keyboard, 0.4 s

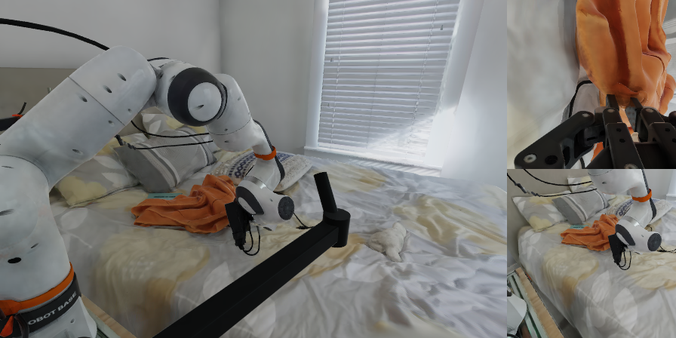R -81 521 957, -52 46 72, -28 -89 37, 16. Camera 585, 0 32 95, 100 0 0

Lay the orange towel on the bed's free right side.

> r15 k1 x16
